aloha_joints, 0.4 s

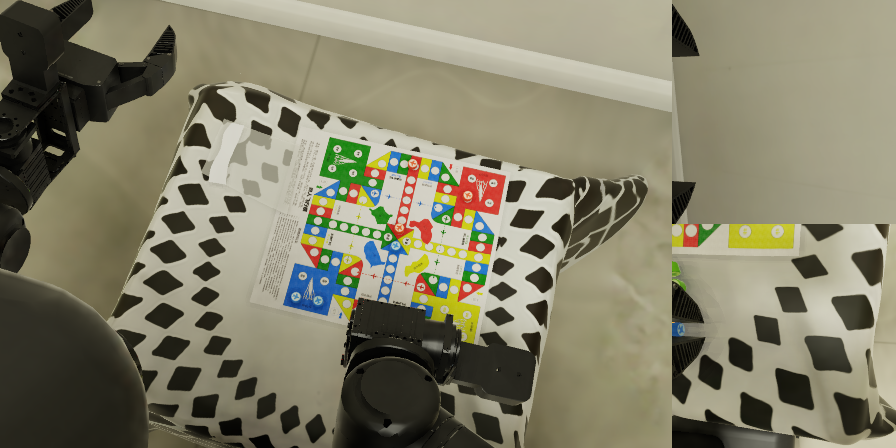R joints -19 -32 69 -104 -136 -60 -65, 274 -147 17, 0 0 -100, -100 -6 0, 11. L joints -1 10 -5 -89 8 10 -3, 578 218 184, 95 -14 -27, -15 -99 0, 94. Camera 95 -131 967, 35 9 -93, 25 -97 0
[-0.018, 0.174, -0.092, -1.552, 0.142, 0.178, -0.054, 1.00, -0.332, -0.560, 1.209, -1.814, -2.375, -1.045, -1.136, 0.11]

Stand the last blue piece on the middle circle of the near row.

[-0.018, 0.174, -0.092, -1.552, 0.142, 0.178, -0.054, 1.00, -0.339, -0.571, 1.216, -1.849, -2.359, -1.067, -1.164, 0.04]
